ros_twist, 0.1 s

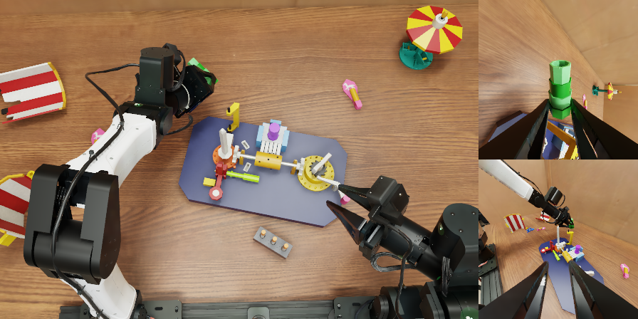R 183 -126 253, 62 72 -30, 76 -65 -1, 30. L 476 99 120, 63 -47 -62, 21 -67 72, 32. Camera 30 36 886, 33 -1 -94, -2 -100 0

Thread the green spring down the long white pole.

right_twist: {linear: {x: 0.000, y: 0.000, z: 0.000}, angular: {x: 0.00, y: 0.00, z: 0.00}}
right_gripper: {position: 0.030}
left_twist: {linear: {x: -0.069, y: -0.010, z: 0.052}, angular: {x: 0.22, y: -0.56, z: -0.36}}
left_gripper: {position: 0.000}
